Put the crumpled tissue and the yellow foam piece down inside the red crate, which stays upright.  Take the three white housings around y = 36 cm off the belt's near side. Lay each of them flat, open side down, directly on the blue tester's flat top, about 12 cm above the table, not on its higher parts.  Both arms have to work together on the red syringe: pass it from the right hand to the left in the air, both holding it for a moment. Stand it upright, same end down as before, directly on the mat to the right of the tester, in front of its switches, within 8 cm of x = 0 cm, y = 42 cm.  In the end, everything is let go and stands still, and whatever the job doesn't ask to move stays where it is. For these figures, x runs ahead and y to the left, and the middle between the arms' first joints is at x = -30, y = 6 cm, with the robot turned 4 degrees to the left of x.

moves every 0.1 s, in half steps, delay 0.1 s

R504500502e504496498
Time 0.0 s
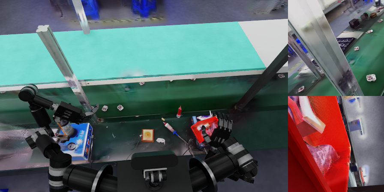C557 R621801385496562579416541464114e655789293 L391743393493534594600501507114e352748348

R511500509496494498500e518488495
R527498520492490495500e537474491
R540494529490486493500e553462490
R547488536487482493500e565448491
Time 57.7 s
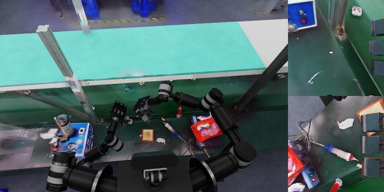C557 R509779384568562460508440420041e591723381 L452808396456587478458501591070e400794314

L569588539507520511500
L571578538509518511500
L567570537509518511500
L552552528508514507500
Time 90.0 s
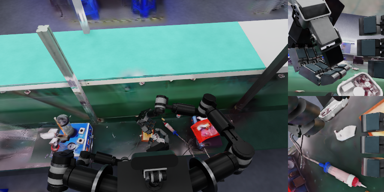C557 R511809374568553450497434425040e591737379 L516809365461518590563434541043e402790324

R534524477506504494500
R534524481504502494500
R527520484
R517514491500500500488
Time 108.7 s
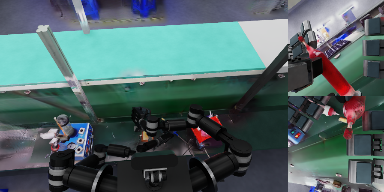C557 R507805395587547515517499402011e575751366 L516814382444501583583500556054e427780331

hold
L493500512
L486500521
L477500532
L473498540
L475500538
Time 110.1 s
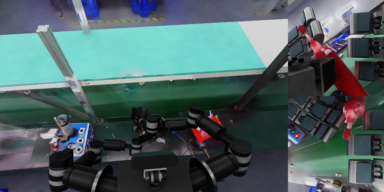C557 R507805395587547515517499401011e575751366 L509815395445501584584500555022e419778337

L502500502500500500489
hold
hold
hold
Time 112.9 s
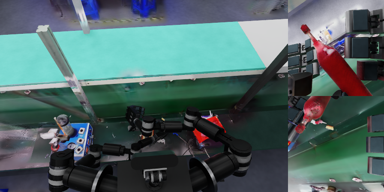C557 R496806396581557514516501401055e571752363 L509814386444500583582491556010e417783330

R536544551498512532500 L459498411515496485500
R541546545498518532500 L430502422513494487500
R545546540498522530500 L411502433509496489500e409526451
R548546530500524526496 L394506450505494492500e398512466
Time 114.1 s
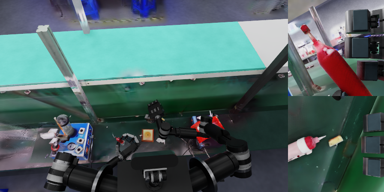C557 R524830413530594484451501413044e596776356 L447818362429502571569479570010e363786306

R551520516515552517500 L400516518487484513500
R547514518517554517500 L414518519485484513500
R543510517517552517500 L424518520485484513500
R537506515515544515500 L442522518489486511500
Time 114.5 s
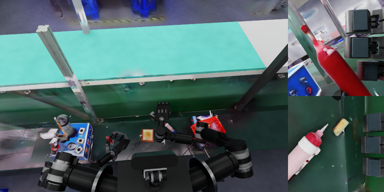C557 R534833418511599487421500438045e589780349 L429822366421502562561493579010e354780307

R529504512513538511500 L453526516491488509500
R517502507510524507500 L471530510494492506500
R508500503504512504500 L485530507496496504500
R504500502 L496526502
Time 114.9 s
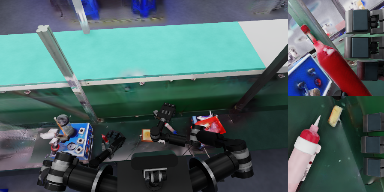C557 R538835419503600492412499453045e582780345 L422827368418501557557499582010e353778308

L498520500
L500512500
L500506500
L500502500500498500513
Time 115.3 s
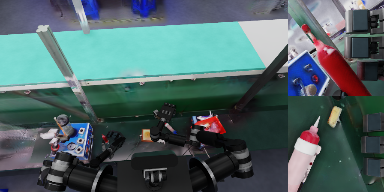C557 R539834419502600492411498454045e581779345 L422830369418500557557499582011e353779308

L500502500500498500513e503506488
L500500498500500500513e499504488
L500502496500500500510
L500500496500500500513
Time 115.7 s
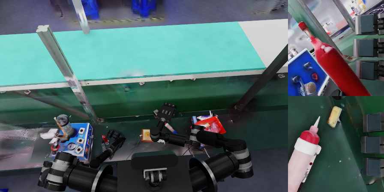C557 R539834419502600492411498454045e581779345 L422831368417501556556500583032e353779307

L498498494500500500510
L499500492500500500512
L501500492500500500510
L509498489500500500506
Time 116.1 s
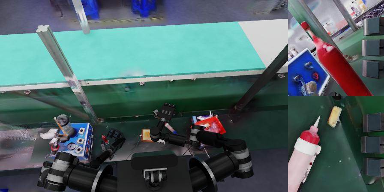C557 R539834419502600492411498454045e581779345 L422831367417501556556500583052e353780307

L517496485
L530490476
L538484473
L540474471
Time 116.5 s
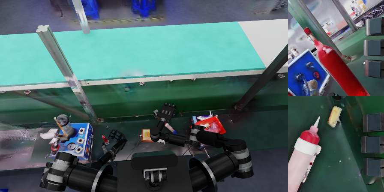C557 R539834419502600492411498454045e581779345 L426829364417501556556500583056e357783306

L538464473
L530470478
L521478486e528520478
L509488493e515512481
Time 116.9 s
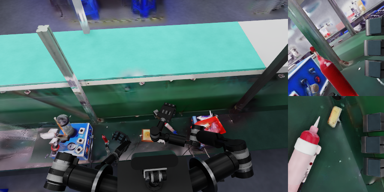C557 R539834419502600492411498454045e581779345 L433823359417501556556500583056e365788304

L502498496
hold
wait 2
R505508492502496500500
R507516485502492500500
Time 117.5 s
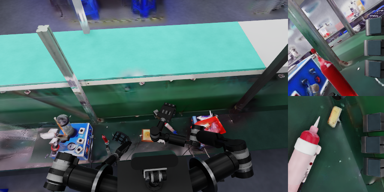C557 R538834419502600493412498453045e583780344 L434822358417501556556500583056e366789302

R512530481500492498500
R512536481500492500500
R509532491500494500495
R504528498500498500495
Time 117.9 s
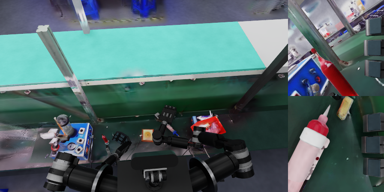C557 R540840416502600494414499450041e586783343 L434822358417501556556500583056e366789302

R502520504500500500491
R500514506500500500489
R502510506
R502506502
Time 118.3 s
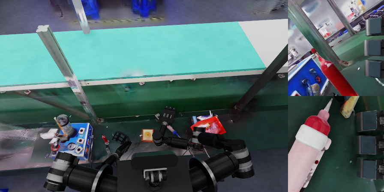C557 R541843417502600495414499449027e586783342 L434822358417501556556500583056e366789302

hold
hold
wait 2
R500504502
R500506504498500498500
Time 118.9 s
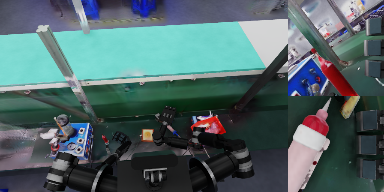C557 R541844418502600495414499449027e586783342 L434822358417501556556500583056e366789302

R500506504498498498487
R500506506498498500486
R502504504
hold
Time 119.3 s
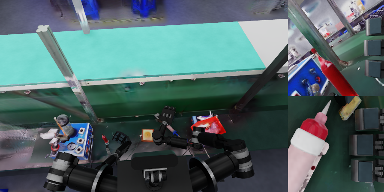C557 R540845419502600494415498448013e585783342 L434822358417501556556500583056e366789302

R500494500
R500486500
R502468500
R502454500
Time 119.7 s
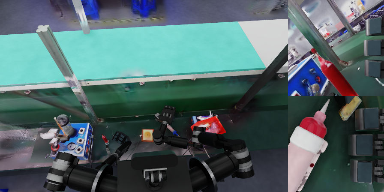C557 R541843418503600492415499448013e586783343 L434822358417501556556500583056e366789302

R500456500
R500462500
R500478500
R502494502
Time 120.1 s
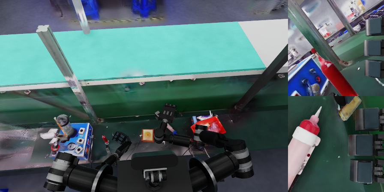C557 R540834418502600493415499448013e589782346 L434822358417501556556500583056e366789302

hold
hold
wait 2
R511488491506496496500
R523478484513494491500
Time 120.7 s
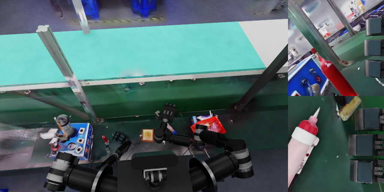C557 R541834418503600494415499448013e591782346 L434822358417501556556500583056e366789302

R544460471523488484500
R559446462532484480500
R571438465534484479500
R575430470534484477500
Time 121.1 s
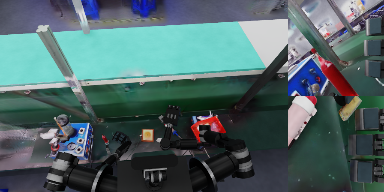C557 R553823411517597515422523441013e605785347 L434822358417501556556500583056e366789302

R580426482532484478500
R581426490528486480500
R584428500522492480500
R586428507519494481500
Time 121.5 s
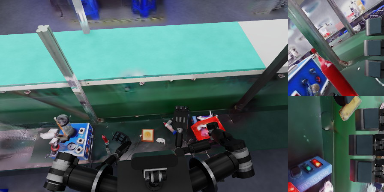C557 R567809408528590535433544441013e621782351 L434822358417501556556500583056e366789302

R590434507511496483500
R594440507505498482500
R597456495499502484500
R600472484493504485500
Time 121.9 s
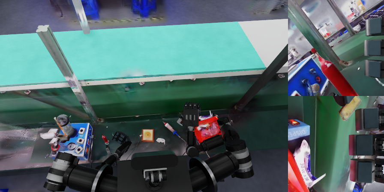C557 R588795409539582541441557443013e640773356 L434822358417501556556500583056e366789302

R593496465485506489500
R588516451481510490500
R571532441479508492500e529486492
R561540436478508494500e519494491
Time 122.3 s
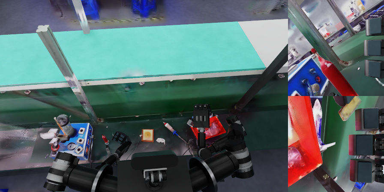C557 R606797399547584529442554439013e651767355 L434822358417501556556500583056e366789302

R547540441480506494500
R538538445482506497500
R532536450484506497500
R528534454486504497500
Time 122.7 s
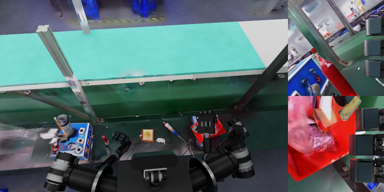C557 R614804389550585517440548435013e654768352 L434822358417501556556500583056e366789302

R523532460488502499500
R523530464490504499500
R522530476492502499500
R519528487494502500500e520500479
